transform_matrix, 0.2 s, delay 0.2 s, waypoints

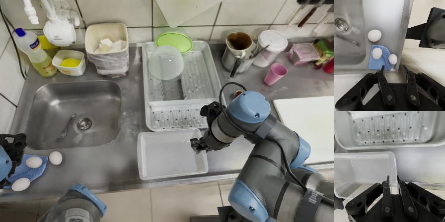R 263 -180 220, 0 15 -99, 0 -99 -15, 22. L 237 441 236, -15 15 -98, -98 -11 14, 56. Camera 72 0 871, 48 -10 -87, -10 -99 6
right matrix: 1.000 -0.001 0.002 0.263 -0.001 -0.988 0.155 -0.180 0.001 -0.155 -0.988 0.220; gripper: 0.022
left matrix: 0.091 -0.984 -0.152 0.237 -0.982 -0.114 0.151 0.441 -0.166 0.136 -0.977 0.236; gripper: 0.056

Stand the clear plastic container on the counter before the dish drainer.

right matrix: 1.000 -0.001 0.001 0.267 -0.001 -0.988 0.154 -0.181 0.000 -0.154 -0.988 0.190; gripper: 0.040
left matrix: 0.089 -0.984 -0.152 0.237 -0.982 -0.113 0.152 0.441 -0.167 0.135 -0.977 0.235
